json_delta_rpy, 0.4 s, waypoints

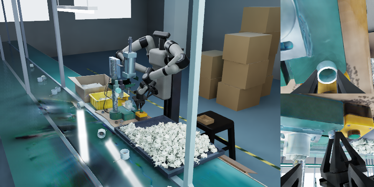R 215 78 143, 70 14 -70, -20 98 -1, 53. L 298 117 75, -4 -17 -98, -97 24 0, 21. Camera 1281 1545 823, -54 -77 -34, -82 57 0

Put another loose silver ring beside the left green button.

{"right": {"position": {"x": -0.1, "y": -0.3, "z": -0.3}, "rotation": {"roll": 0.0, "pitch": 0.2, "yaw": 0.1}, "grip": 0.60}, "left": {"position": {"x": 0.5, "y": 1.2, "z": -2.3}, "rotation": {"roll": 0.1, "pitch": 0.1, "yaw": -0.1}, "grip": 0.18}}
